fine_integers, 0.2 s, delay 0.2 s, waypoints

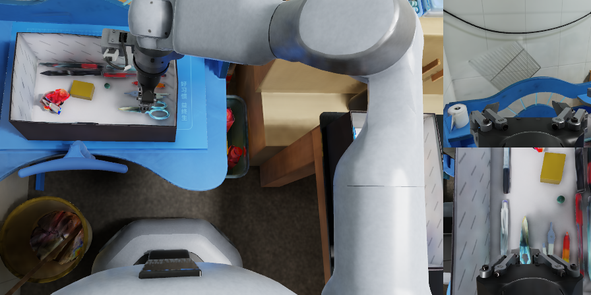R 432 58 48, -20 14 -97, 98 0 -20, 17. L 414 325 327, 93 -27 -26, -28 -96 0, 90. Camera 153 0 906, 21 -14 -97, -4 -99 13
43230,5797,4779,-20665,-20330,594,1687,41407,32488,32714,23499,-3343,17946,8980

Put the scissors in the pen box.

43105,5805,3970,-20702,-20372,656,3160,41407,32488,32714,23499,-3343,17946,8980
